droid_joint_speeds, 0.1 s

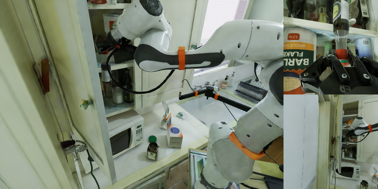R joints 4 -28 -11 -117 -41 141 44, 569 -152 764, 72 -45 -53, 54 84 2, 30. Camera 234 466 940, 21 -83 -51, -97 -24 0

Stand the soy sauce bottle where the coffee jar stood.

[0.15, 0.28, -0.07, 0.63, 0.20, -0.31, -0.25, 1.00]
